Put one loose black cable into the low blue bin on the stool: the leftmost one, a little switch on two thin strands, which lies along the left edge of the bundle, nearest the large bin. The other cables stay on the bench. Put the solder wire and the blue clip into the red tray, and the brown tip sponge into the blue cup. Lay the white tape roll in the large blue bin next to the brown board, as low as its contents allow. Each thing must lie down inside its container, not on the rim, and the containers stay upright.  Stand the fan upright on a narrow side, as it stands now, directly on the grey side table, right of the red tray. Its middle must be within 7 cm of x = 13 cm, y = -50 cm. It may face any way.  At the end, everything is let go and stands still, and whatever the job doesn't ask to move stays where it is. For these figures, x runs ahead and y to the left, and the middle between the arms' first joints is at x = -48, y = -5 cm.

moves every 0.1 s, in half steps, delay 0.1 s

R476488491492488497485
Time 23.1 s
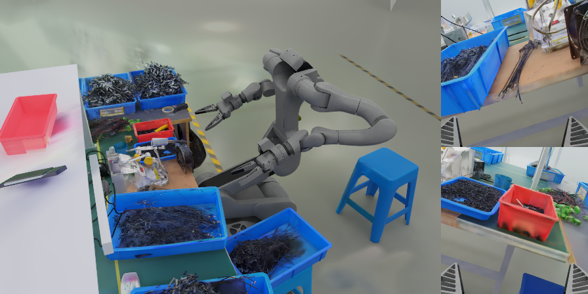C534 R471769703413536467456473586119e627736737 L513769581413537467478531593119e663706581

R449478482487474493485
R432460476487472493478
R427454472491472495486
R427456472500474494477
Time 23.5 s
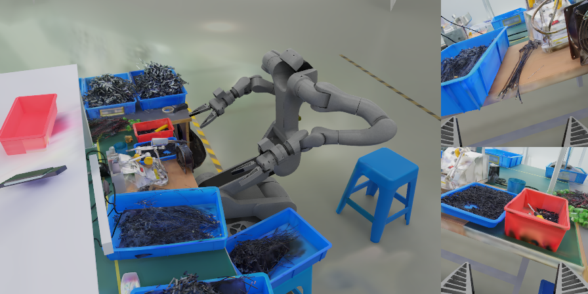C534 R461766700424540449439483578088e605754743 L513769581413537467478531593119e663706581

R427458474507474492486
R427458474512474490480
R425460478515476486488
R424462481514476484493
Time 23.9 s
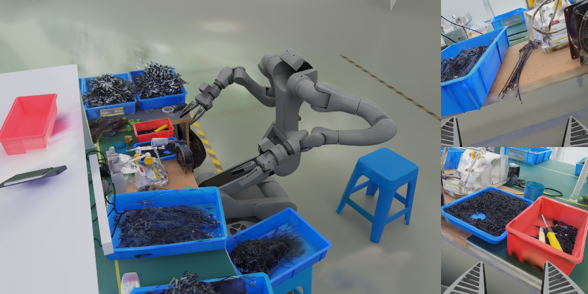C534 R450762695436549440427485566063e569766755 L513769581413537467478531593119e663706581

R423466483512474483500
R423468485512478483500
R421470489513482481500e347396547
R420468491510488483500e368390536
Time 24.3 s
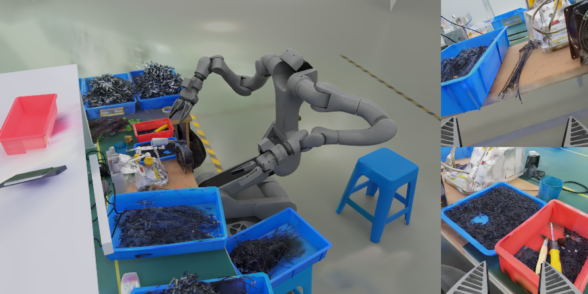C534 R437758689459563434413495549059e528752766 L513769581413537467478531593119e663706581

R413468501512494485500
R414466497513500488500
R415460495512504491500
R416456491509512493500
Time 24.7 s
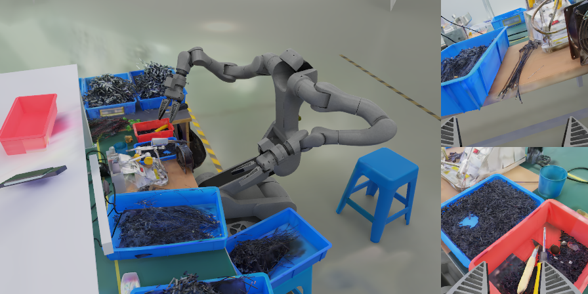C534 R423758687470574440411501546059e507733768 L513769581413537467478531593119e663706581

R416460491508518494500e430380500
R404462502512526496500e435372498
R396454505513532500500e437378480
R393444498509534503500
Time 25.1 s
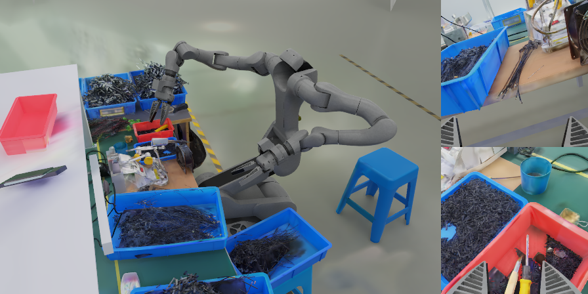C534 R411759684469581450419505558059e495716764 L513769581413537467478531593119e663706581

R400448490509532503500
R441462485504518501500
R451470483503514503500
R457498485505516498500e476474453
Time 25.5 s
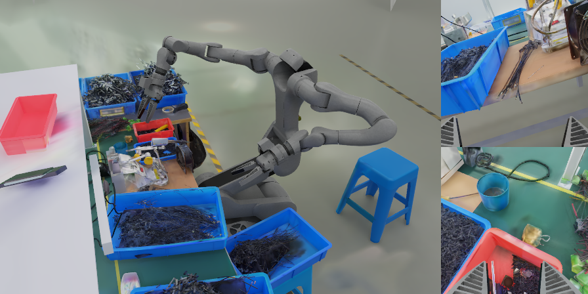C534 R397754682461583460429501571059e487703756 L513769581413537467478531593119e663706581

R462506482506514496500
R471488485502508501500
R482500485
R485510488501502496500e493478485
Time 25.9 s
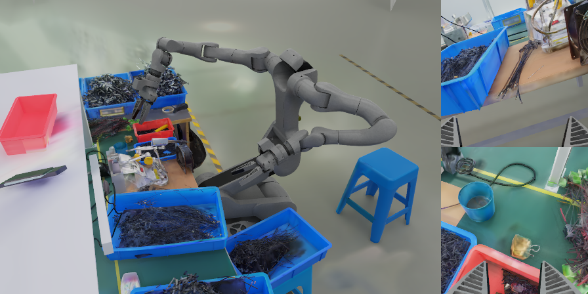C534 R392755680460585465434500575059e484700749 L513769581413537467478531593119e663706581

R482510491e493474485
R477486487499504502500
R484494490
R490504492
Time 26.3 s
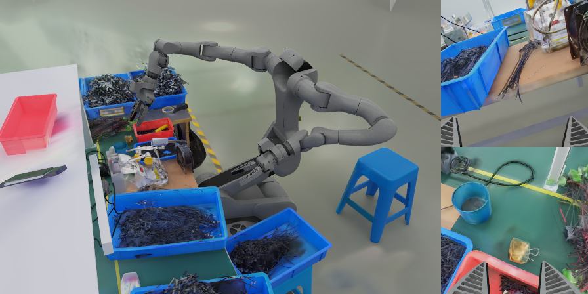C534 R389757678461586467436500576059e482697746 L513769581413537467478531593119e663706581

R491506495503502499500e498476495
R489504496e497472497
R482482491
R488488492
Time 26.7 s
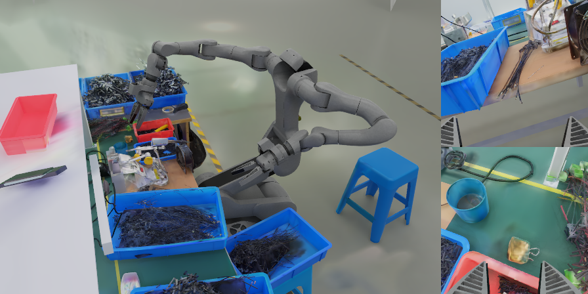C534 R387759678461587468436500577059e482695745 L513769581413537467478531593119e663706581

R495500496
R496500501
R497498501
Re500490500
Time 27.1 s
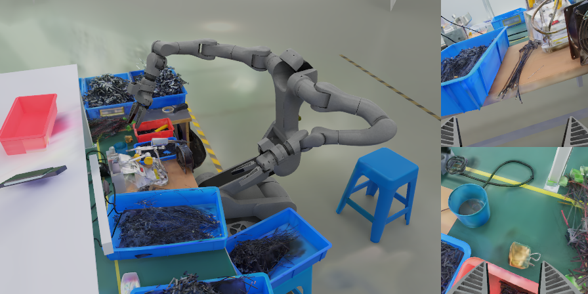C534 R387759677462587468436500577059e482694744 L513769581413537467478531593119e663706581

hold
R496492501
hold
hold
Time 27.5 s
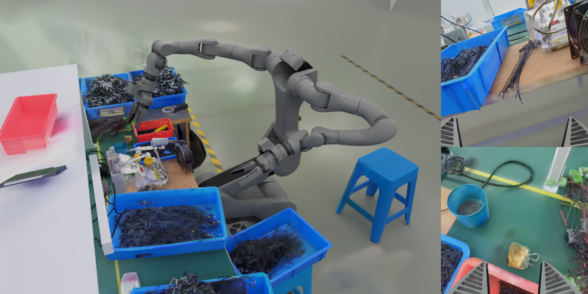C534 R387759677461586468436500577059e482694745 L513769581413537467478531593119e663706581

hold
hold
hold
hold
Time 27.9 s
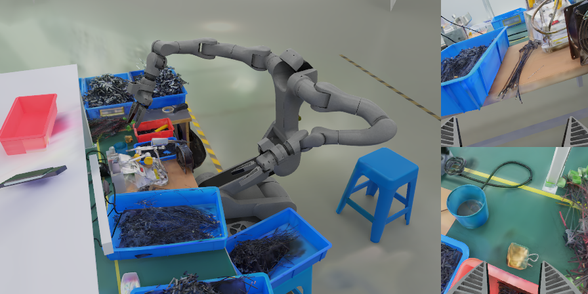C534 R387758677461586468436500577059e481694743 L513769581413537467478531593119e663706581

hold
R486516491501514496500
R472532484502528494500
R469544478505532493500
R469548478505532493500
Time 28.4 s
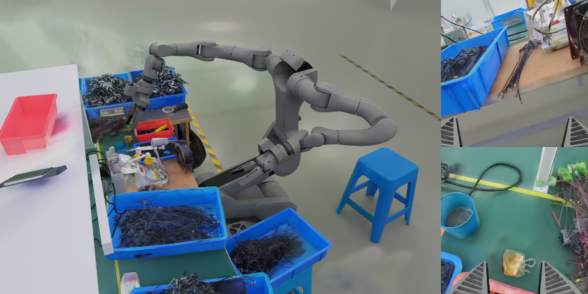C534 R382761676459587474447500585059e480694737 L513769581413537467478531593119e663706581

R475548476502528494500e497508420
R480552478501522496500e502510429
R483542490502512501500
R497544490
